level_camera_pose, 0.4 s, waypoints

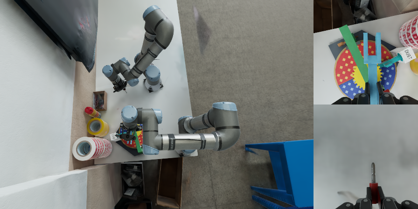R -286 1368 520, 19 98 -6, -84 13 -52, 13. L -159 1059 124, -10 99 -13, -99 -8 14, 13. Camera 1429, 0 96 26, 100 0 0
R429842380519598494416513448013 L460765281490599487401492514013

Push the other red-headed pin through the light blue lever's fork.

R430834376521597493415515449000 L462765284487598487404491527000
